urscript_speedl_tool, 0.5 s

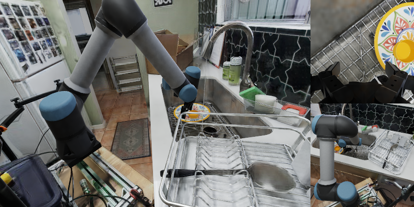R 125 539 832, -12 97 20, 58 -9 81, 84. Camera 692, -6 47 88, 99 13 0

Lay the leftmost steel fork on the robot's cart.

speedl(in_tool([0.019, 0.000, 0.058, 0.08, 0.00, 0.00]), a=5)
rq_move(193)
